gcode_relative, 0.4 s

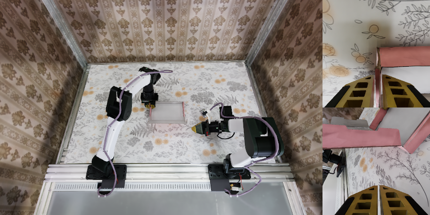R 215 -146 59, 11 91 -39, 57 -38 -73, 0. L 373 94 24, -25 -2 -97, -2 -100 3, 5. Camera -169 0 946, 50 3 -86, 0 -100 -3

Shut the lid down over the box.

T1 G91 G1 X3.0 Y19.6 Z1.0 A0.4 B0.1 C-0.1 S0.0
T2 G91 G1 X0.0 Y0.0 Z0.0 A0.0 B0.0 C0.0 S1.4
